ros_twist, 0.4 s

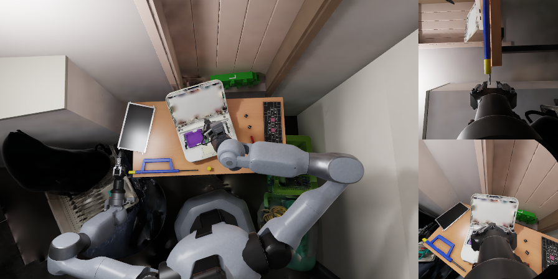R 524 -136 196, 63 11 -76, 17 -99 -1, 0. L 531 301 -2, 94 -34 -1, -1 0 -100, 31. Camera 284 -81 1363, 13 -4 -99, -31 -95 0

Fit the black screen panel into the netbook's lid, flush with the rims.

right_twist: {linear: {x: 0.000, y: 0.000, z: 0.000}, angular: {x: 0.00, y: 0.00, z: 0.00}}
right_gripper: {position: 0.000}
left_twist: {linear: {x: 0.011, y: -0.002, z: 0.000}, angular: {x: 0.00, y: 0.00, z: 0.00}}
left_gripper: {position: 0.030}
